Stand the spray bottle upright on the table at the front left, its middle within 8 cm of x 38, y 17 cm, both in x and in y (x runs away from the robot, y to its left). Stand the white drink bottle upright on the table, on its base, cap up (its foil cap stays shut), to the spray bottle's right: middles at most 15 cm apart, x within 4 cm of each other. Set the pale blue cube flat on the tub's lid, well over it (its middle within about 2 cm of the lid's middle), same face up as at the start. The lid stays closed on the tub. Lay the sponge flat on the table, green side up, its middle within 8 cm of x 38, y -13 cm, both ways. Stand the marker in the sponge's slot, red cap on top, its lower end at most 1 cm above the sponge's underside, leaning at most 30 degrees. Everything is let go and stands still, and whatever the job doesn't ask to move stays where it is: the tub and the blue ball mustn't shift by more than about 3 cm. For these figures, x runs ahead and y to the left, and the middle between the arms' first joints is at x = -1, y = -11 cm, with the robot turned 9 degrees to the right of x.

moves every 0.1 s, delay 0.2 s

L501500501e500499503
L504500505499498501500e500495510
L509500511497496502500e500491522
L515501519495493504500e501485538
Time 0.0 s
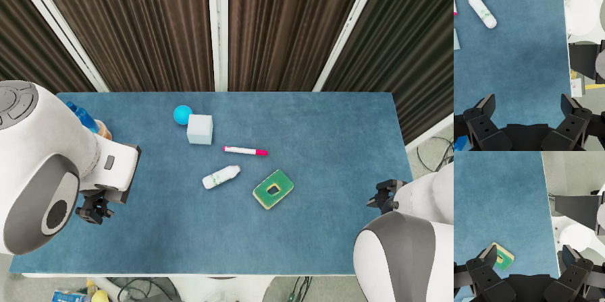C568 R567648268498600500482499402085e548563152 L441648287498600499484499401085e425563171

L523503527492491506500e504480556
L529508534490489509500e508477574
L534513540488487512500e514478588
L540520544487485515500e521482600
L546527547488484517500e529489607
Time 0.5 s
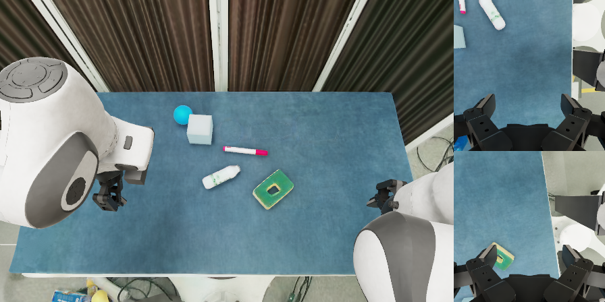C568 R567648268498600500482499402085e548563152 L448647293495600496493496400085e425559182

L551535549489483519500e538498611
L556543548490483520500e546509612
L558550545491483521500e553520609
L560557541493483522500e557530603
L559562536496484523500e561540595
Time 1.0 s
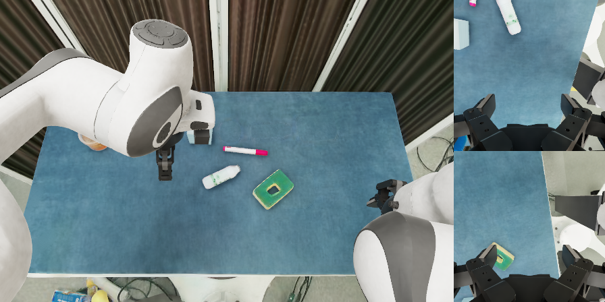C568 R567648268498600500482499402085e548563152 L465657308481597484514487402085e434556213

L556565531498485523500e563548584
L551566525500486523500e562553572
L545563519501488522500e558555561
L538558515502490520500e553554549
L531550512503491517500e545550538
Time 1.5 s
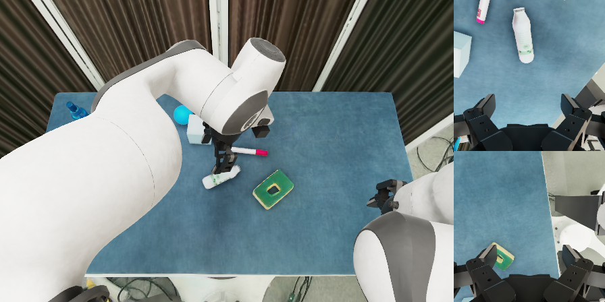C568 R567648268498600500482499402085e548563152 L487679316463590476534489407085e452567241

L524540510503493514500e536542528
L514526508502495511500e526532520
L506513508501497508500e516521513
L500504507501498506500
L498500507501498505500
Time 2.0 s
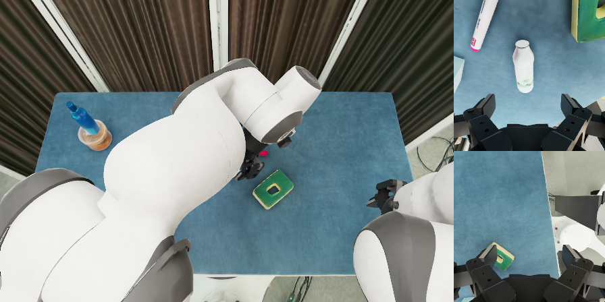C568 R567648268498600500482499402085e548563152 L499696318452584474543497410085e465581253

L497499505501499504500
L497501503500499504500
L497502502500499504500
L498503501500500504500
L499503501
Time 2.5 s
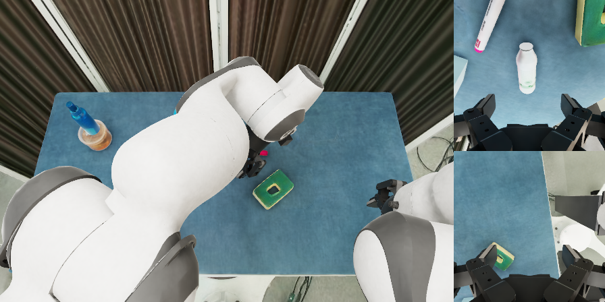C568 R567648268498600500482499402085e548563152 L499696319451583474544499410085e466583254

L500502501
hold
hold
hold
hold
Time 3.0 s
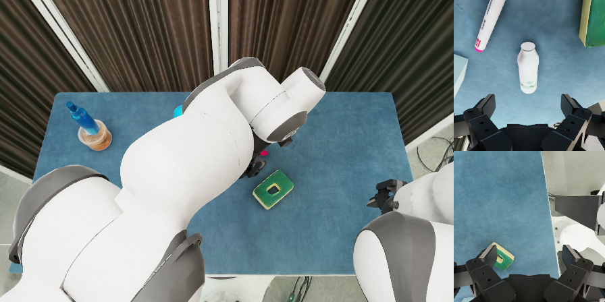C568 R567648268498600500482499402085e548563152 L499697320448581474544500410085e468584255

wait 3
L500505501
L500511503
L497522501
L494533500
L493541500
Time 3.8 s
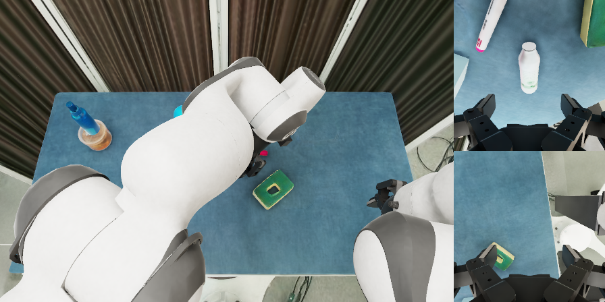C568 R567648268498600500482499402085e548563152 L498697320448581474545500410085e468585255

L492545499
L493542498
L493536498
L495526499502500498500
L497518500502499497500
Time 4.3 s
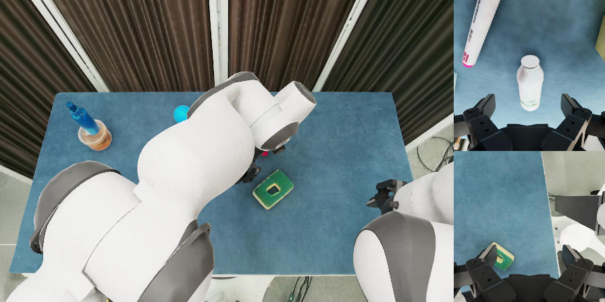C568 R567648268498600500482499402085e548563152 L496710319446580473544499410085e470589258

L497510498502499497500
L496505495502499497500
L497504496502499497500
L497503496502500497500
L498501497502500497460
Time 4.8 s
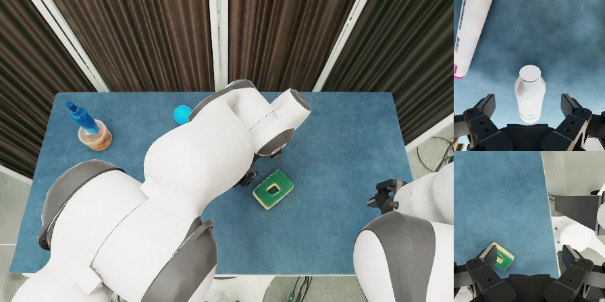C568 R567648268498600500482499402085e548563152 L494715318446580473544500410085e470591259

L498500498502500497460
L498499498502500497460
L499499498502500497460
L498499498501499498460
L498499498500499498460
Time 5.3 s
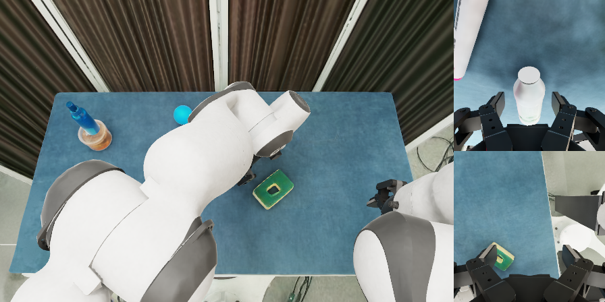C568 R567648268498600500482499402085e548563152 L494716318447581474544500410057e470591259

L499499498500499499460
L501500499500500499466
L502500499500500500466
L502500499500500500466
hold
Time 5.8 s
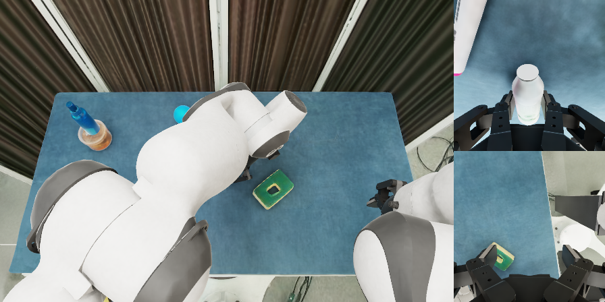C568 R567648268498600500482499402085e548563152 L493715317449582474545500410034e469589258

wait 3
L499494499
L498487497
L499469499
L500452501
L499457500
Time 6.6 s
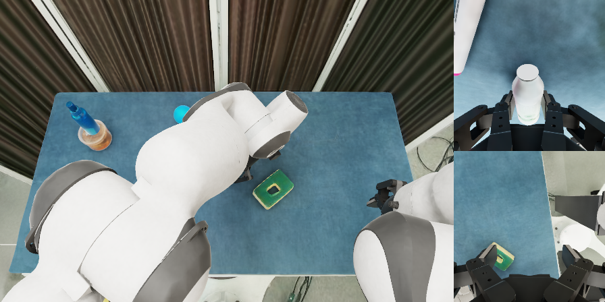C568 R567648268498600500482499402085e548563152 L494714317449582475545500410034e468588258

L498468499
L497484497
L496495496497501501490
L496500495496501501490
L497500497497501501490
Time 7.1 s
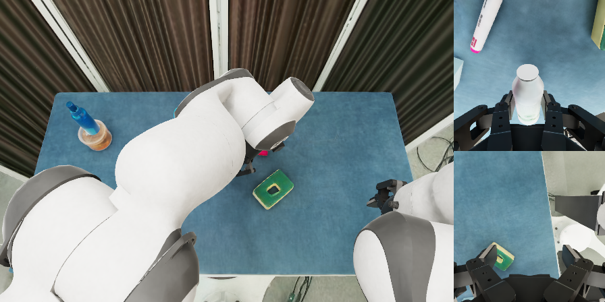C568 R567648268498600500482499402085e548563152 L495703318449583476545502411034e466583254

hold
hold
L502499501
L502499502
L502499502
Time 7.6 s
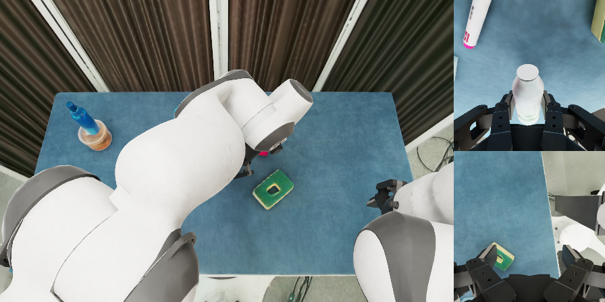C568 R567648268498600500482499402085e548563152 L493703317448582475544501410034e466583254

L503499502
L502500501
L502501501
L501501500
L501502500
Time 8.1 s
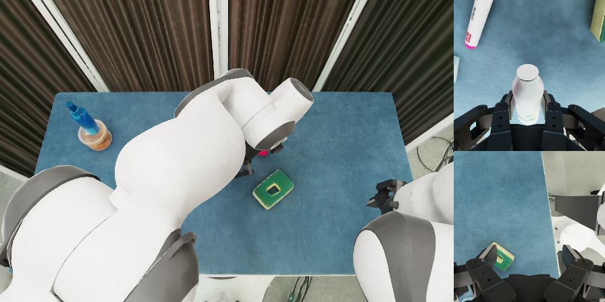C568 R567648268498600500482499402085e548563152 L493702317448582475544500410034e466583254

L501502500
L498502499501500497490
L495501498502501495490
L487499496505502488490
L479498493508503482490
L471493488510503478490
L465488483511504475490
